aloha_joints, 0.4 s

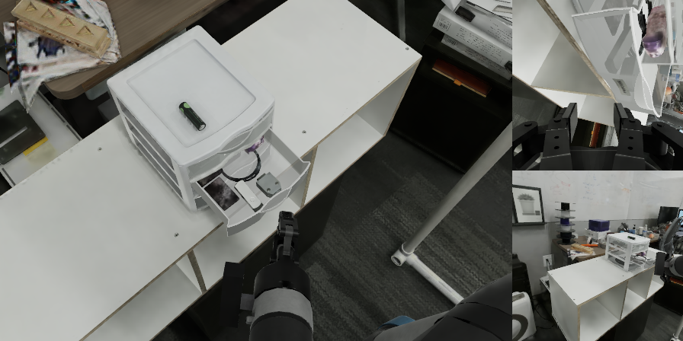R joints -188 -59 144 -227 -121 -65, 478 -63 71, 59 -61 -52, 33 -41 85, 35. Camera 316 141 785, 34 -30 -89, -65 -76 1
[-3.282, -1.024, 2.511, -3.970, -2.121, -1.142, 0.41]

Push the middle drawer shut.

[-3.278, -0.917, 2.509, -4.146, -2.128, -1.232, 0.41]
